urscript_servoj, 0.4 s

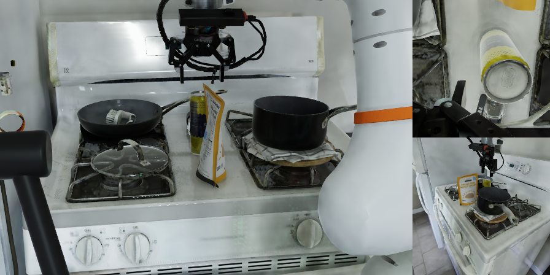R joints 9 20 3 -84 -2 106 15, 658 138 172, 1 0 -100, 6 100 0, 84. Camera -509 361 494, 92 -18 -36, -20 -98 0
servoj([0.1655, 0.3537, 0.0530, -1.4716, -0.0332, 1.8419, 0.2690])
rq_move(1)

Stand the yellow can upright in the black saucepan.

servoj([0.1625, 0.3838, 0.0513, -1.5512, -0.0352, 1.9506, 0.2679])
rq_move(0)
